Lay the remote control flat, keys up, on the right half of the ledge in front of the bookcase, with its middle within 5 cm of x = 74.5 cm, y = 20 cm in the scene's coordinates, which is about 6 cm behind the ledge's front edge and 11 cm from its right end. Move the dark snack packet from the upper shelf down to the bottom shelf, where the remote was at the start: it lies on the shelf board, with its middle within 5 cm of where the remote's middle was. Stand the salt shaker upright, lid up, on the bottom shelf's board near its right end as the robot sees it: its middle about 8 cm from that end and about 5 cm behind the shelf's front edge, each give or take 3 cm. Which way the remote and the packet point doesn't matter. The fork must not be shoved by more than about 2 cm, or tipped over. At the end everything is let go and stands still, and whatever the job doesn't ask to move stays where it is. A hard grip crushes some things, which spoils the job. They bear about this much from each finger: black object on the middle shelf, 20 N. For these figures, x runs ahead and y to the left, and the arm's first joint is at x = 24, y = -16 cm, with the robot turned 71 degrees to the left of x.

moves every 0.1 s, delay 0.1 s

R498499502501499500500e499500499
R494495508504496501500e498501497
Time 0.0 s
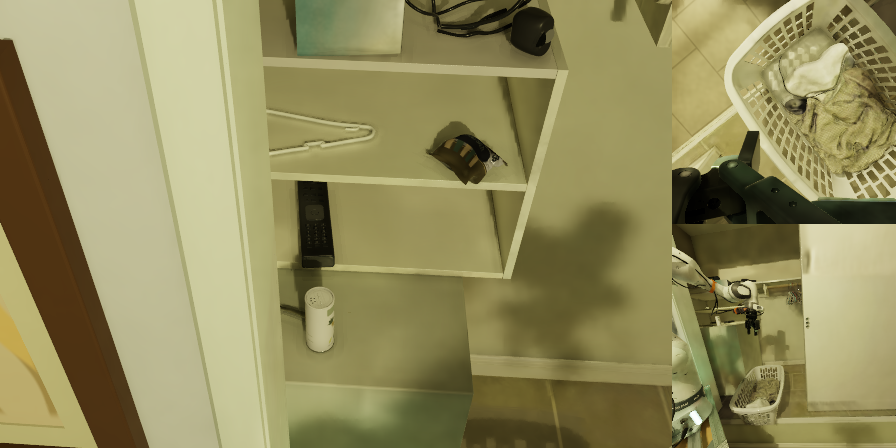C544 R608734320489599491426498567087e535650238

R487489517509492503500e495502493
R479480528516487505500e491503489
R472470537522482505500e487505483
R466459542527477505500e484507479
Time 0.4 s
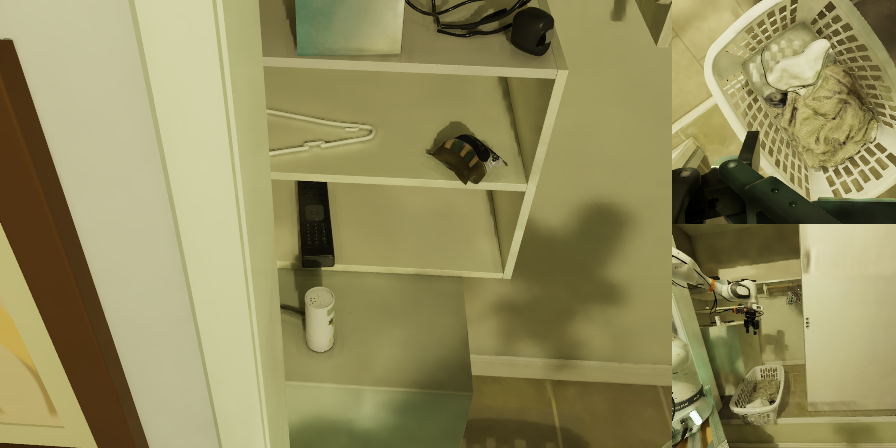C544 R603731326485599501420487558087e533650236

R460450546531474504500e481509475
R456441548535471502500e480510473
R453433548538470500500e480512471
R452427546541469498500e481513470
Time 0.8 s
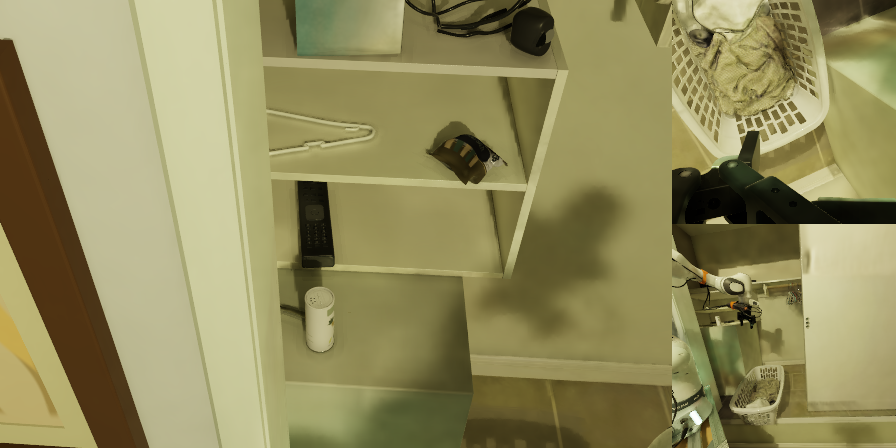C544 R590716341477593529409469527087e529653230

R451422541542470496500e481514470
R452420535542471494500e483515471
R454419528541474492500e484516471
R457421522540476491500e486516473
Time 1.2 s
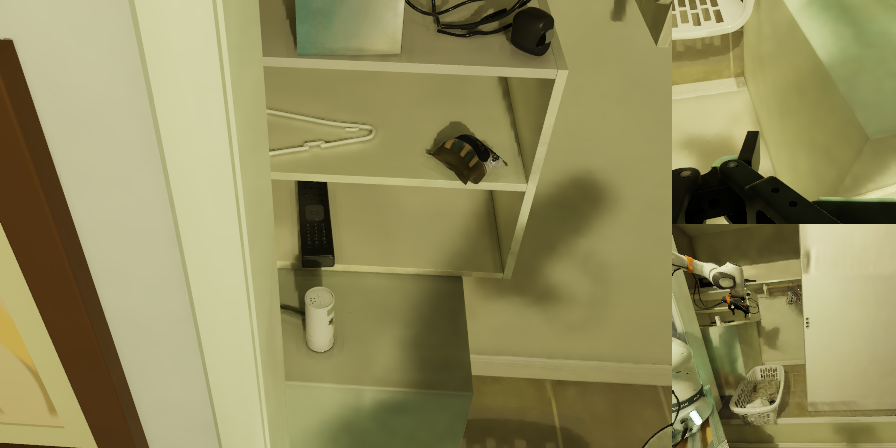C544 R575693353467576557406471485087e524657222

R461425516538479490500e488515475
R467433511534483490500e490514478
R473443506530486491500e492512481
R479455503524490493500e494510485
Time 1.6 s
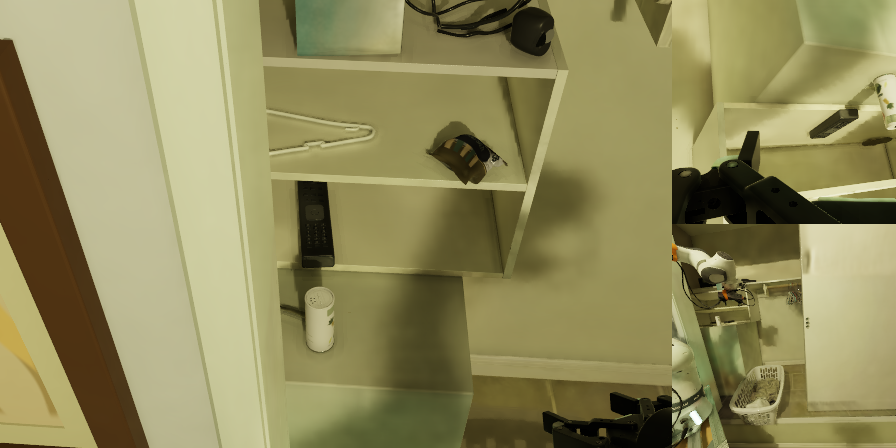C544 R564672358460556573409489459087e520660215

R486469502517493495500e496507490
R493483502510496497500e497504494
R498493502506498498500
R500497502504499499500
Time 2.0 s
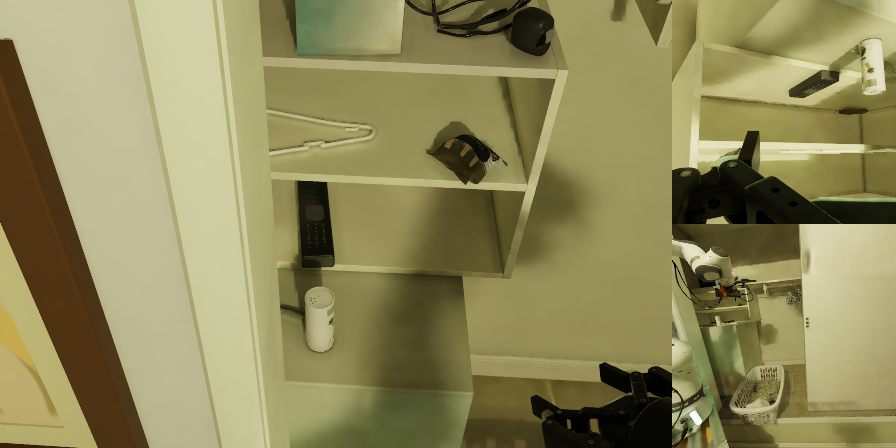C544 R560665358458549577412498453087e519662213

R500498502504500499500
R501497502503500499500
R500497502503500499500
R500498501
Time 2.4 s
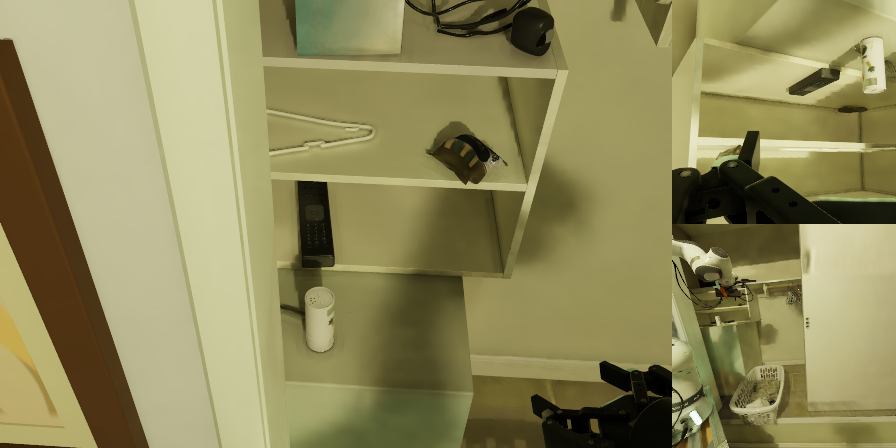C544 R561664358458548577412499453087e519662213

hold
hold
hold
hold
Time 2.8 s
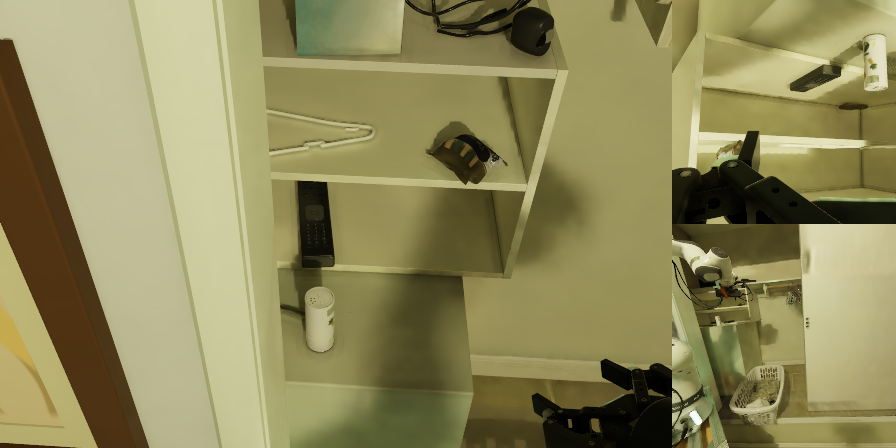C544 R561664358459547578412500453087e519662213

hold
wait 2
R491504514500498500500e504495506
R467515544501493499500e514484521
R431534581501487498500e527472543
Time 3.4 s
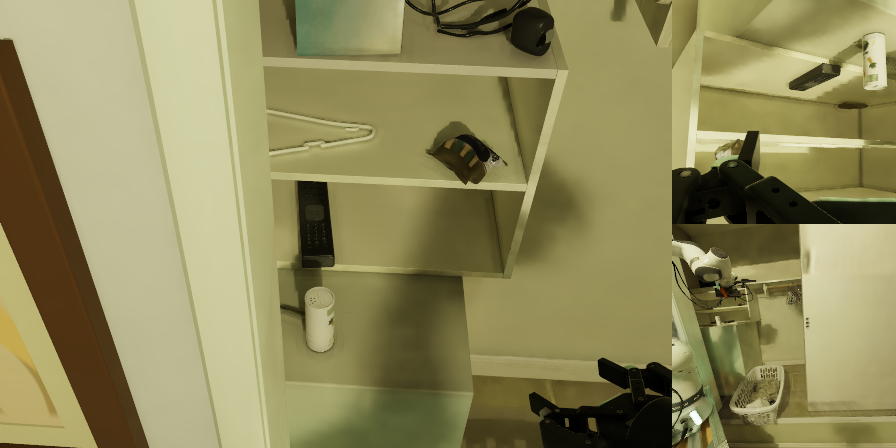C544 R558664361458546578412501452087e520661215

R394558607500481499500e537463566
R416550585499484500500e532468559
R402557579498483501500e533470570
R402551565499484503500e530477570
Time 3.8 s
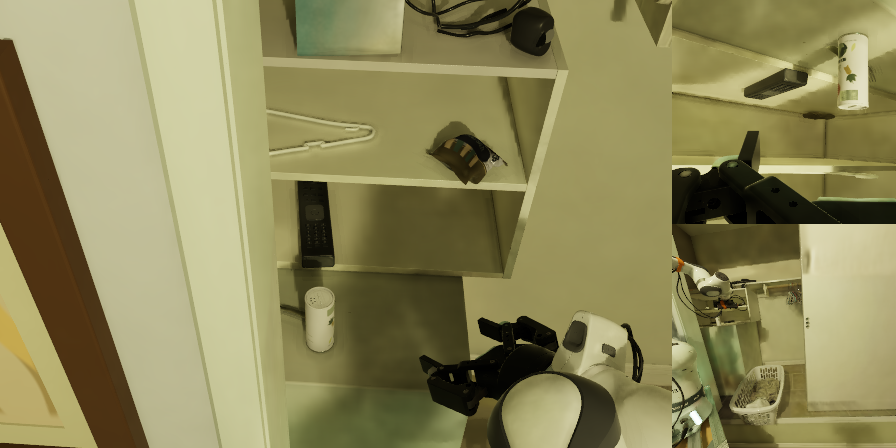C544 R528682386447547570421502438087e526654226

R412541551500486504500e524483561
R442524535500490503500e517489544
R475506523501495502500
R496492516502498502500
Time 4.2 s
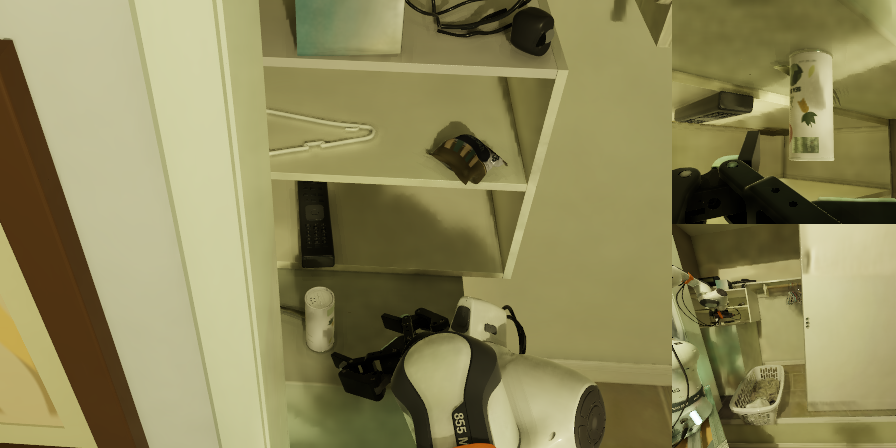C544 R506696396438547563429500430087e531650238

R501487511
R501488508
R501490507
R502493506
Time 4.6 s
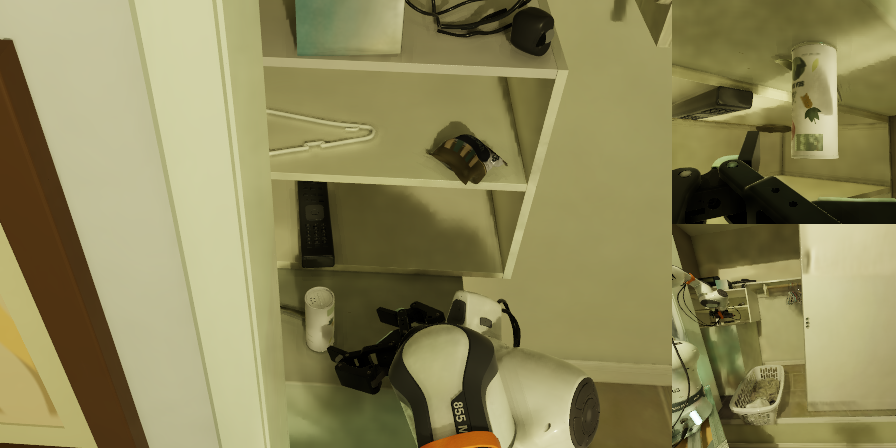C544 R506693398438546563429500430087e532650240

R502497505
R501500503
hold
hold
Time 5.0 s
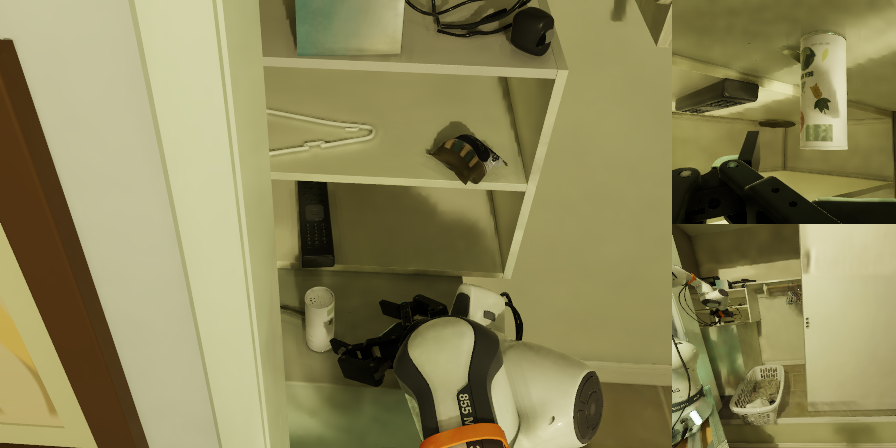C544 R507693399437545564429500430087e533650242

R498499498
R498499497
R499499497
R499500497
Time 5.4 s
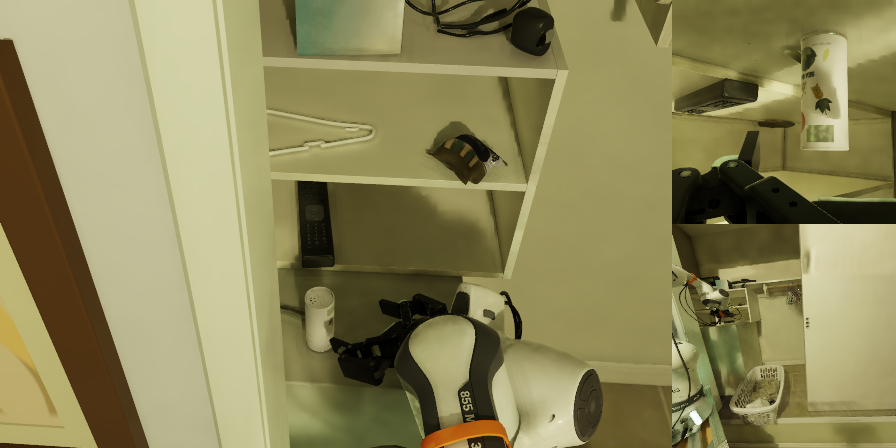C544 R506693400437545563429500429087e533650242

R500500498
R500500498
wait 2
R490505507
R480511516
R476513520
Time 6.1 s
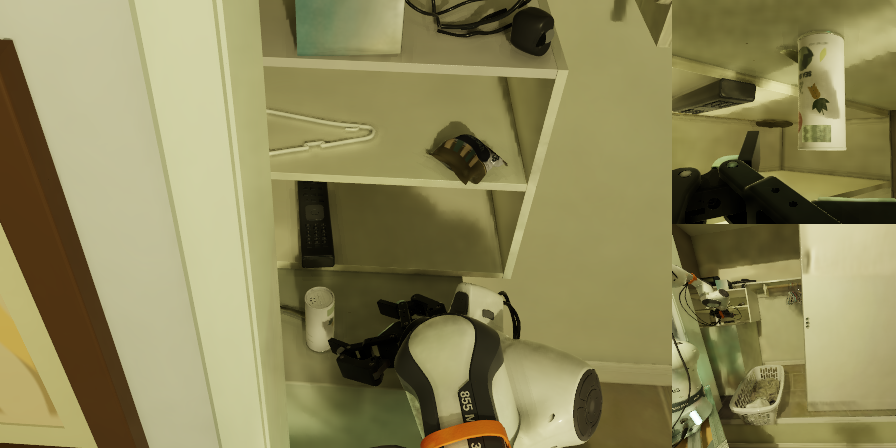C544 R505693400436545563430499429087e533649243

R470517529
R469519533
R471517533
R475515530500501499492
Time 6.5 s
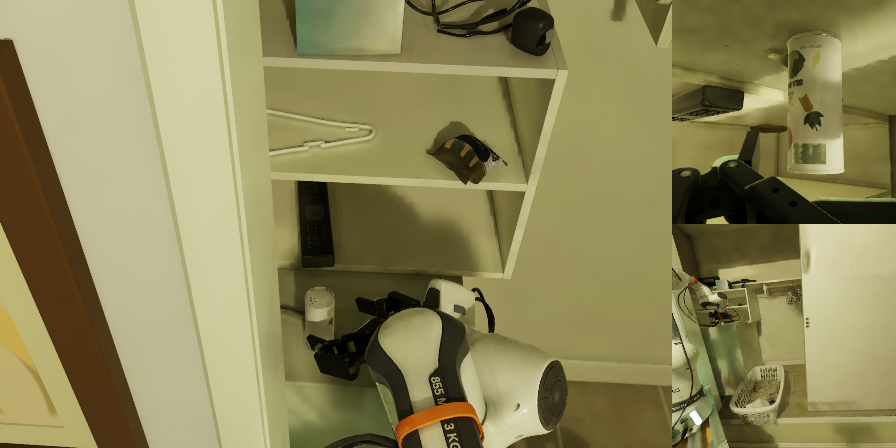C544 R497698405436546562430499428087e535649249

R480512527500502499492
R487508521501502499494
R492505515
R495503510
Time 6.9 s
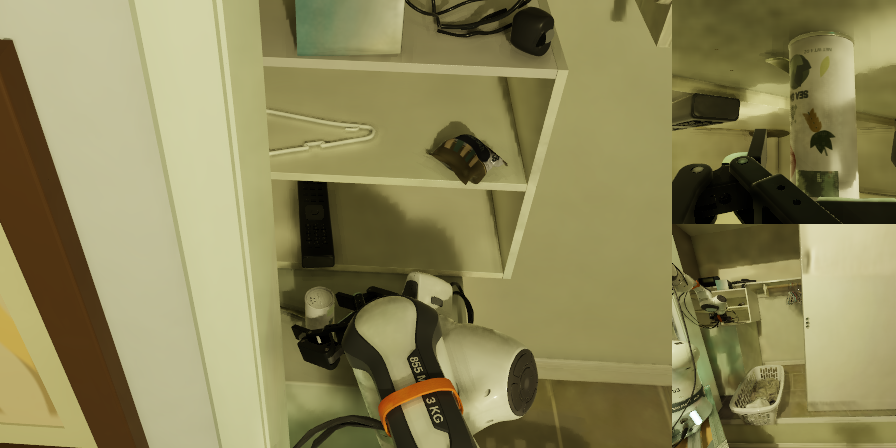C544 R493700410436545562430499429079e537649255

R496502508
R496502507501501498460
R496502506501501498460
R496503505500501499460
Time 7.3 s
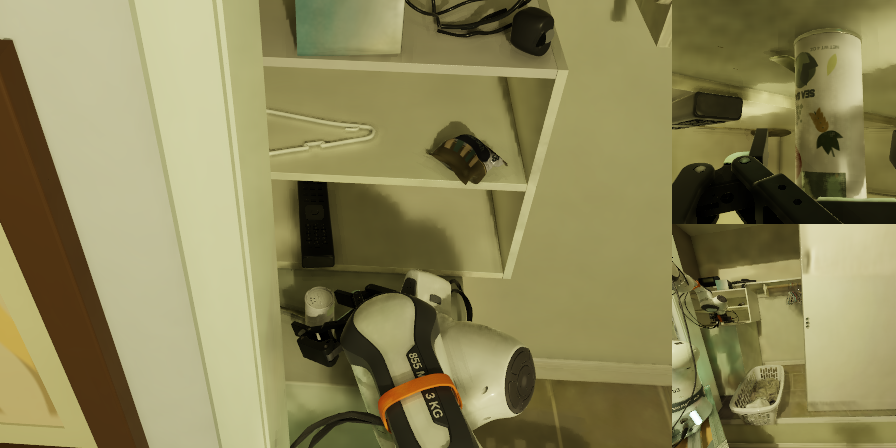C544 R493700411437545563429499429068e537649257

R497503504500500499460
R499502502500500499460
R500501501500500499460
R500500500500500500460
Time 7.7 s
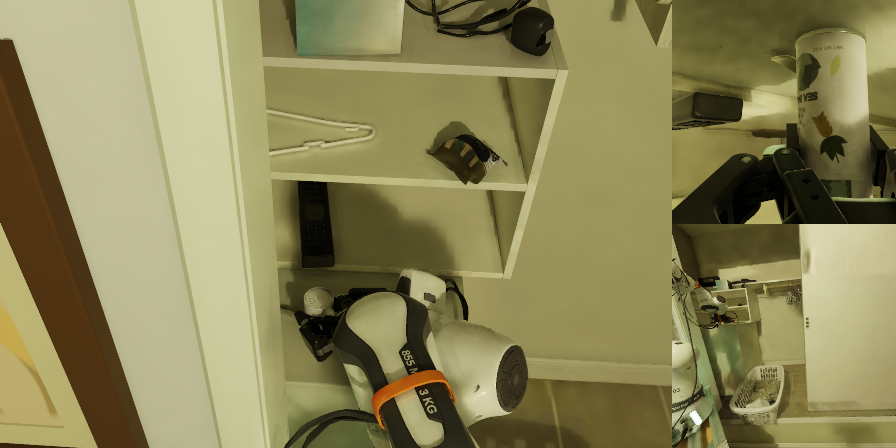C544 R492701412437545563429500429042e538649258

R501500499500500500460
R501500499500500500460
R501500499
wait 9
R503485499
R505470499
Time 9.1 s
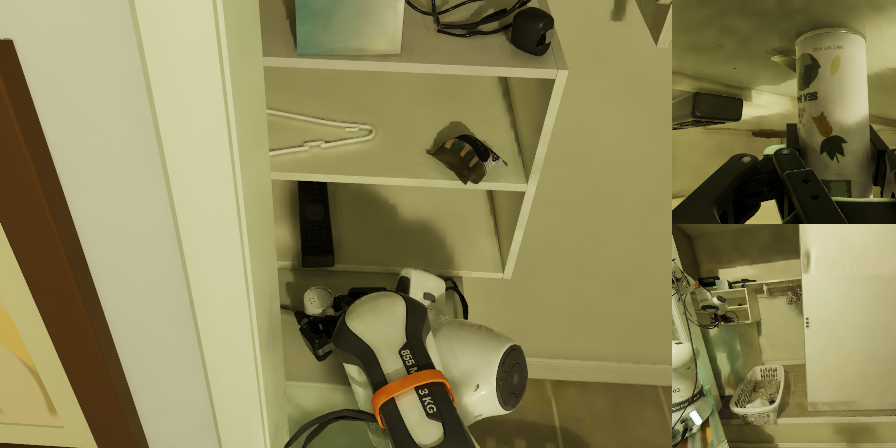C544 R492701412437546563429500429041e538649258

R505471499
R503475498
R500485496
R499491496497500502490
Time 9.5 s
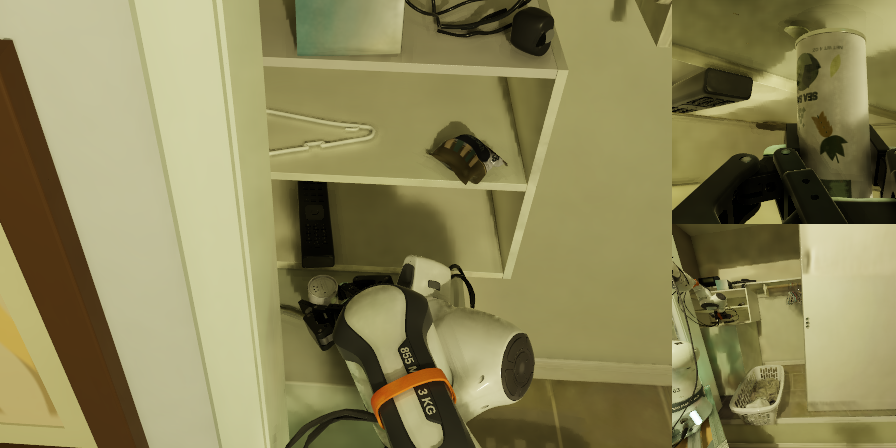C544 R494695413438545564429503430041e537649257

R499494496497499502490
R499493496498499502490
R499493497
R500495498
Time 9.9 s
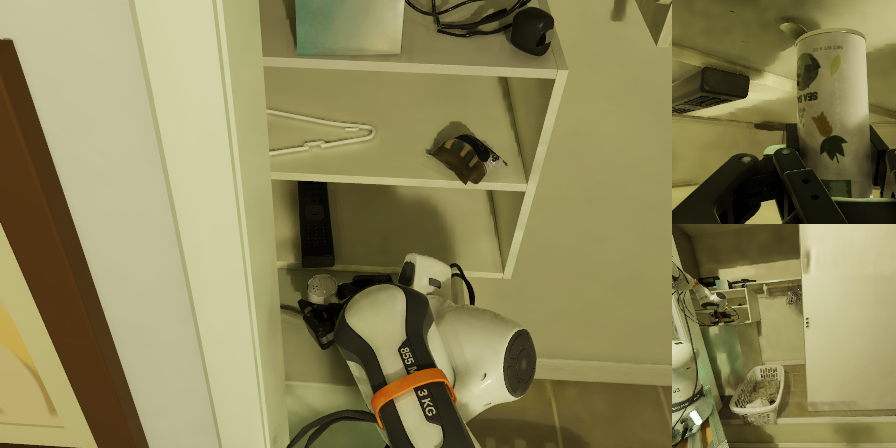C544 R493694412437546563429501429041e537649256

R500497499
hold
hold
hold
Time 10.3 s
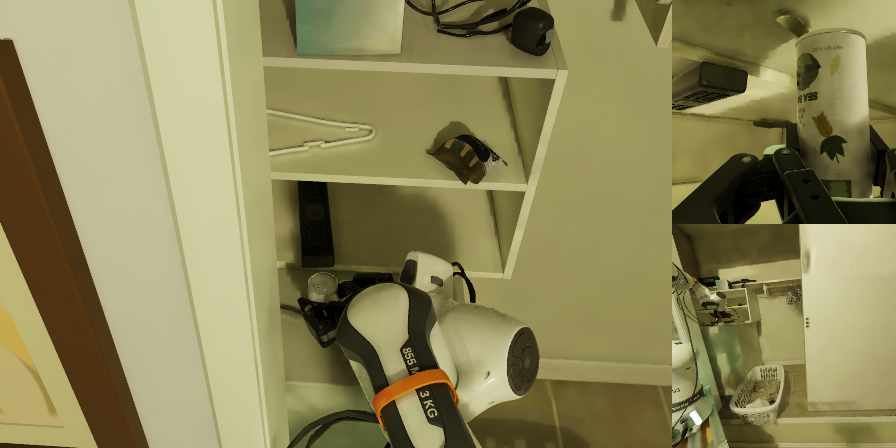C544 R493693412437546563429500429041e537649256

hold
R512501509500505500490
R525501518500510500490
R535501525500514500490
R539501531500516500490
R539502534500517500490
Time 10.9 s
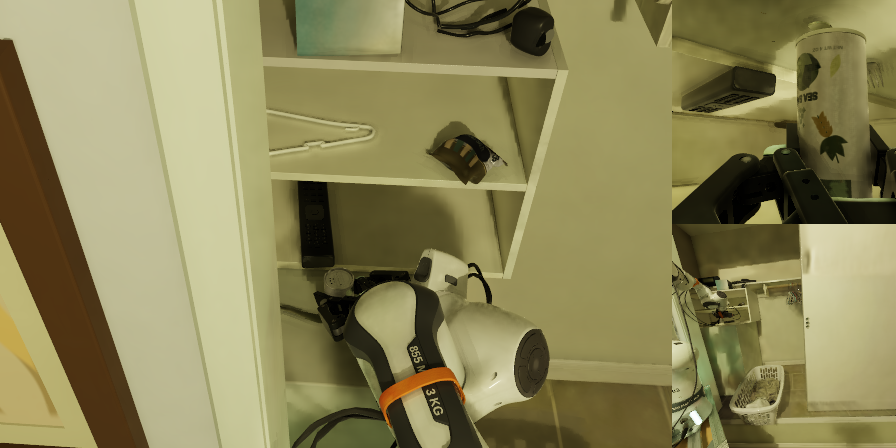C544 R502693416444546569422500437041e538649257

R538502535500517500490
R537502536501517500490
R537502536501517500490
R535502536501517500490
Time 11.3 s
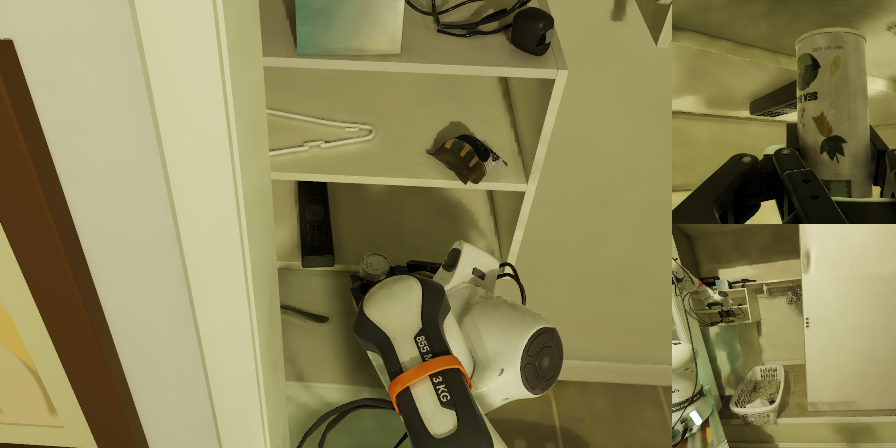C544 R516693424457547577413500451041e540649261

R535501536501517501490
R535501537502517501490
R535501536502516501490
R536501537502516501490
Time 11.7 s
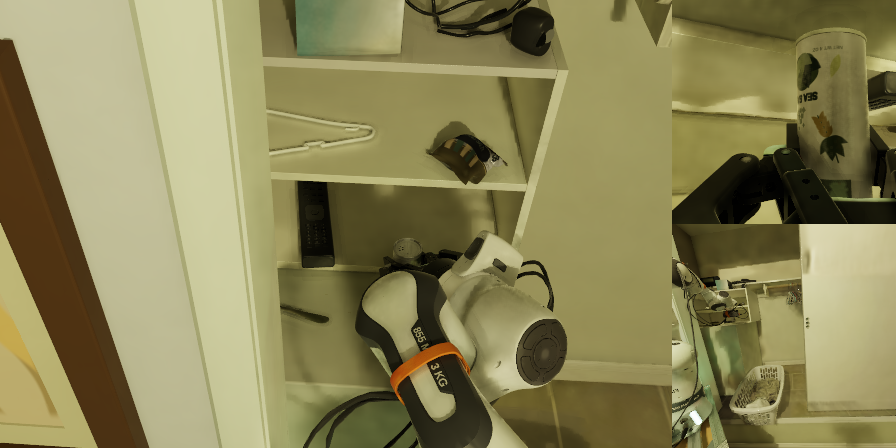C544 R528694432471547583406500467041e543650267

R536501537502516501490
R535500537502516501490
R532501540502516501490
R529501542503516501490
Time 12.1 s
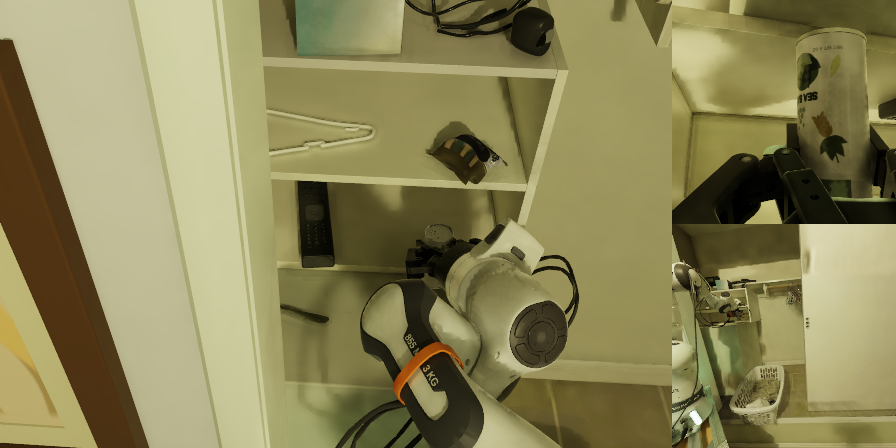C544 R541694440486549586401501483041e547652274

R516501534504511502490
R507502538504509502490
R502501542504508502490
R498501542504506501490
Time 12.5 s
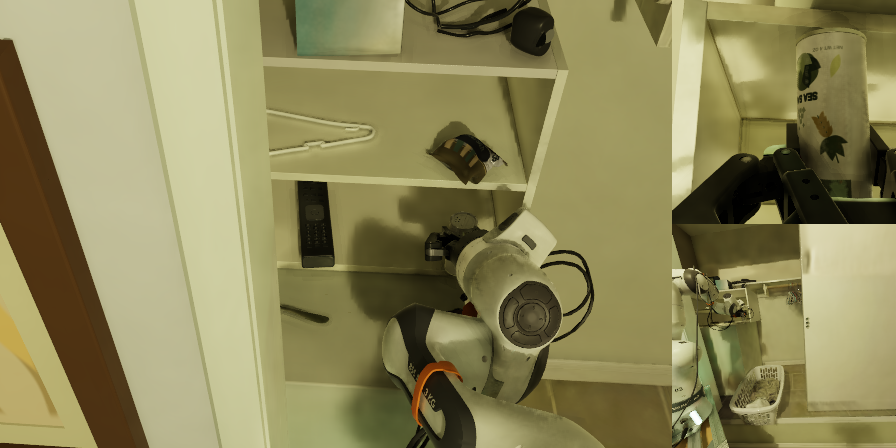C544 R550696448497549587400500497041e549655282

R495503541504504501490
R491506532503502500490
R490507523503500500490
R489504516503499500490
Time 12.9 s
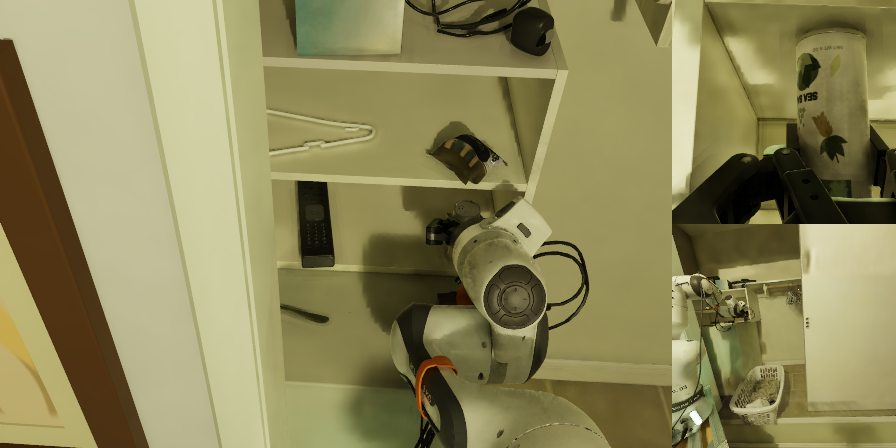C544 R552698456501548588400500501041e548658288

R489502511503499500490
R489502509
R489502508
R489502508
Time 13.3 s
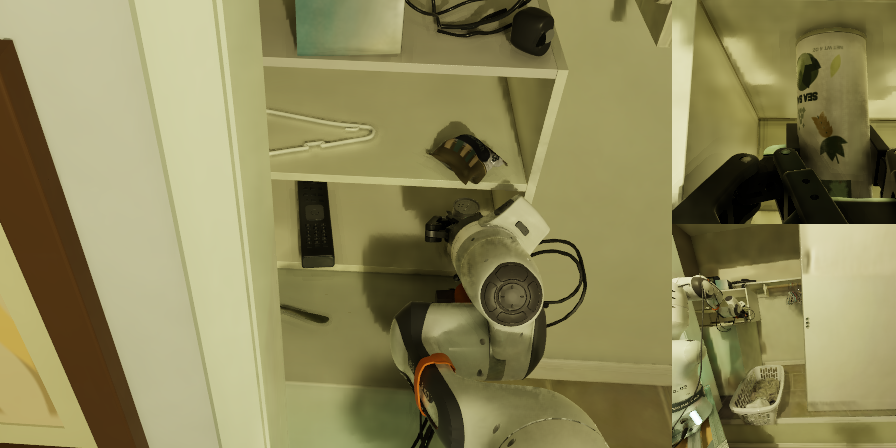C544 R552698457501548588400499502041e548659290

R489502508502498499490
R490502507502499499540
R492503506502499499540
R495503503501499500540
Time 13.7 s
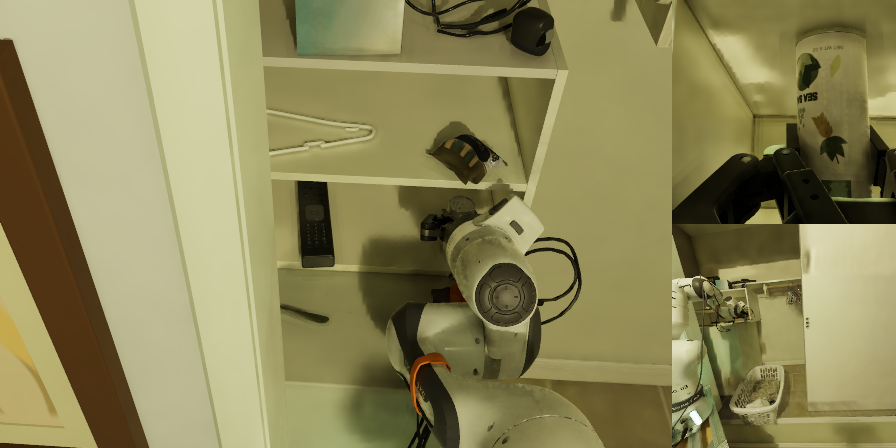C544 R549698458501546589400500501048e547660291

R499502501500500500539
R501488487498499500530
R501475474496498500521
R500466461494497500512
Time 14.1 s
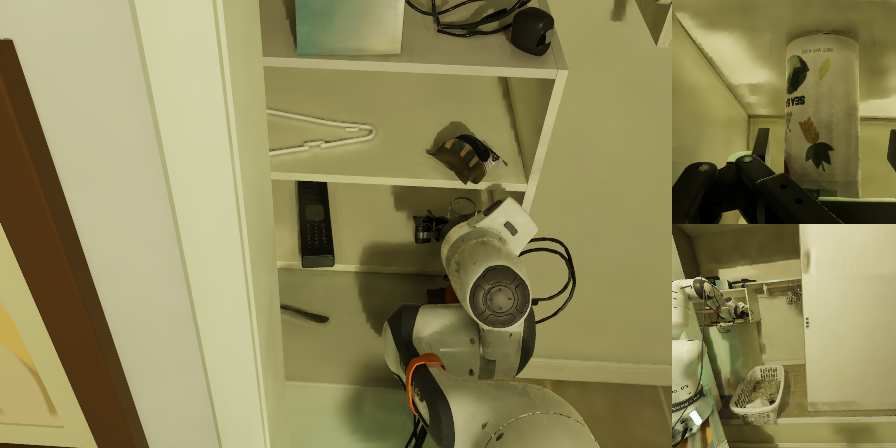C544 R548697459500545589400500500085e547659290

R499463450491496500500
R497464442490495499500
R495468438489495498500
R497483449491496498500
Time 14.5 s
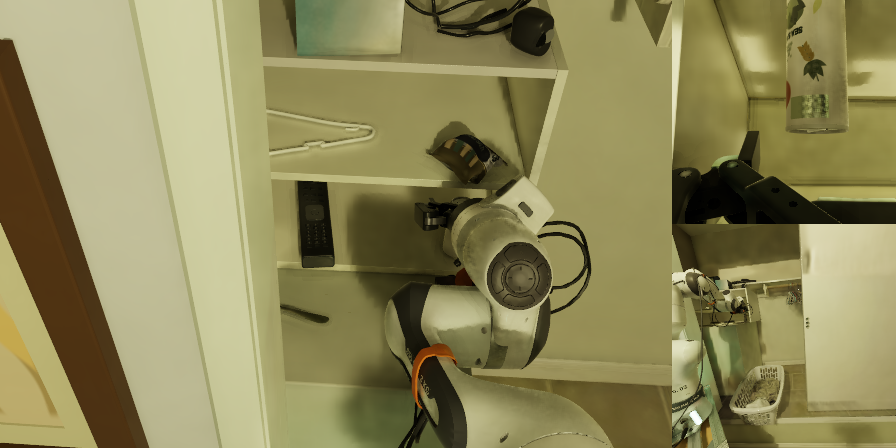C544 R548683450498550587400499498087e548655282

R497497462493497499500
R497508474495497499500
R498514482495497499500
R498514485496497499500
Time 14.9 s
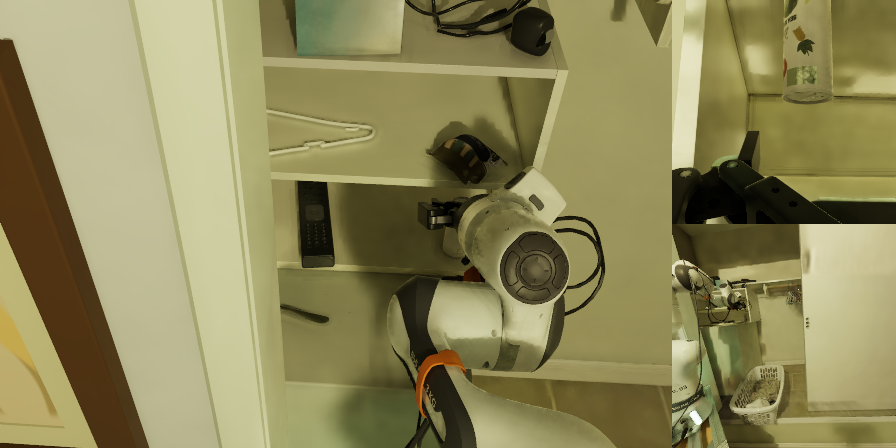C544 R548680444497552585400499497087e547652275

R498510485496497499500
R498506486497498499500
R499501488
R499499492
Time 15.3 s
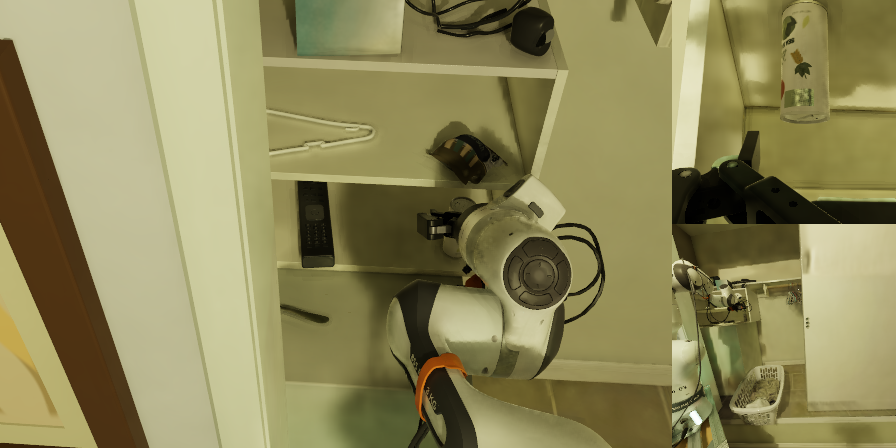C544 R547682441496555584400500495087e547652273

R500499496
hold
R501501502
R501501504
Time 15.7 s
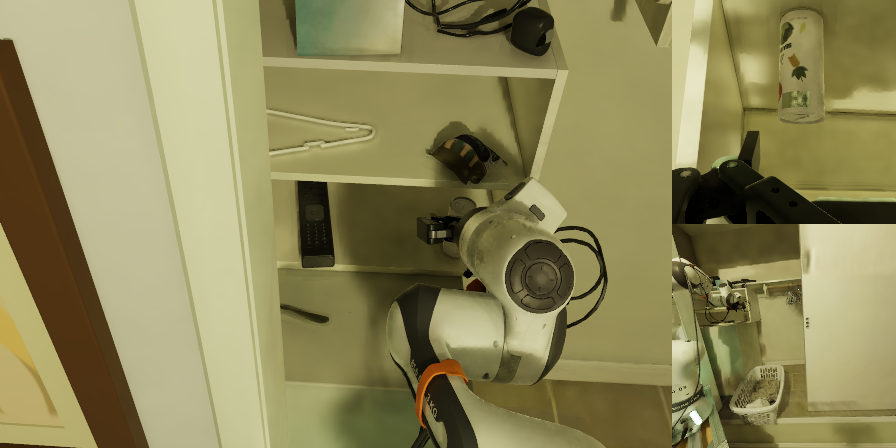C544 R547682439496555583400500495087e547651271

R500501504
R500500504
R500500504
R500500504
R500500504
R500499504
R500499503
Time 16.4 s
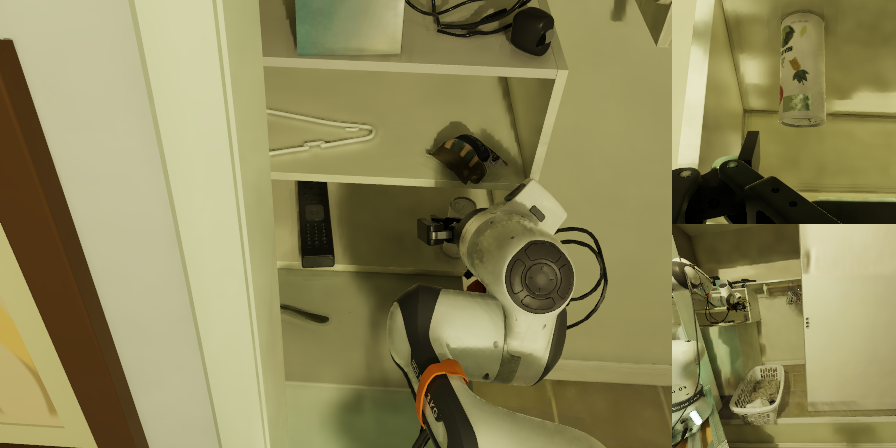C544 R547683439496556583400500495087e547651271

R500498503
R500497503
R500497503
R500497503
R500499502
